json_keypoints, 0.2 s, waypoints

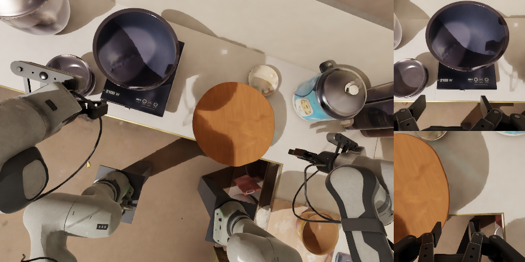R 371 -407 251, 9 22 -97, -9 -97 -23, 50. L 346 358 384, 46 0 -89, 0 -100 0, 88. Camera 290 83 932, 9 -10 -99, 27 -96 12
{"right": {"points": [359.5, -434.0, 366.9, 374.0, -373.4, 258.7, 367.4, -440.7, 242.4]}, "left": {"points": [291.2, 358.4, 490.4, 346.2, 304.1, 383.9, 346.6, 412.3, 383.9]}}

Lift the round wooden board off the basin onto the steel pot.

{"right": {"points": [367.6, -482.8, 319.8, 381.7, -391.8, 235.3, 375.0, -450.9, 199.2]}}
